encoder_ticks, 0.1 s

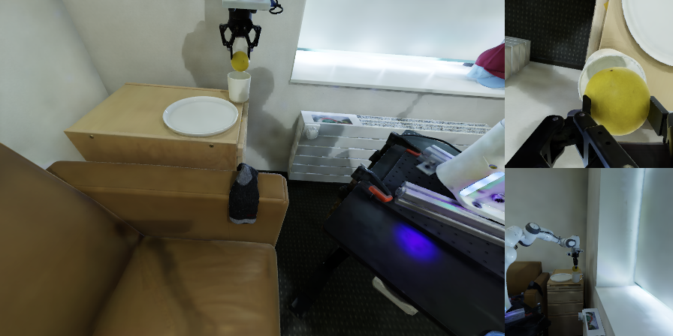R joints 36 60 -51 -70 46 110 20, 745 68 202, -1 0 -100, 58 81 0, 59. Camera 155 574 423, 48 -50 -72, -68 -73 6
2460,2736,1471,1253,2569,3303,2273,59

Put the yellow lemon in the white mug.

2443,2794,1503,1262,2596,3360,2264,19
